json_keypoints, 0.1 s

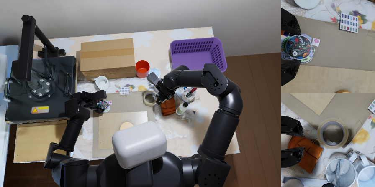R 382 -163 105, 0 0 -100, 59 -81 0, 24. L 406 218 38, 3 -35 -94, -100 -9 0, 60. Camera 77 -13 1296, 29 -2 -96, -9 -100 -1
{"right": {"points": [381.2, -163.5, 225.1, 368.8, -145.3, 105.2, 394.5, -180.6, 105.1]}, "left": {"points": [402.5, 259.7, 150.4, 366.2, 214.4, 38.1, 445.4, 221.4, 37.8]}}

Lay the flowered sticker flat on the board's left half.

{"right": {"points": [381.3, -163.5, 225.3, 369.0, -145.3, 105.3, 394.5, -180.3, 105.2]}, "left": {"points": [401.8, 259.3, 150.8, 368.0, 215.0, 38.1, 442.2, 221.3, 38.0]}}
